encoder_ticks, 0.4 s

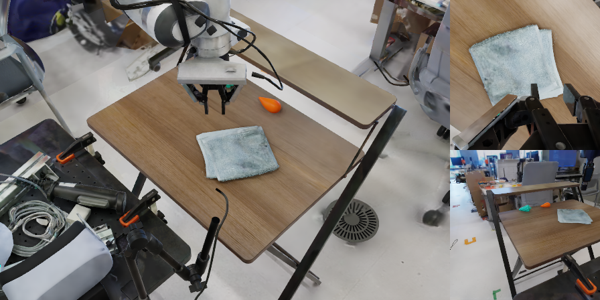R joints -6 16 -3 -122 -4 138 -52, 566 -100 174, 0 -5 -100, -70 71 -3, 35. Camera 39 -724 930, 45 50 -74, 74 -67 -1
1977,2226,2012,662,2004,3621,1459,35

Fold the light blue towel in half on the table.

1928,2364,2032,802,2035,3624,1302,36
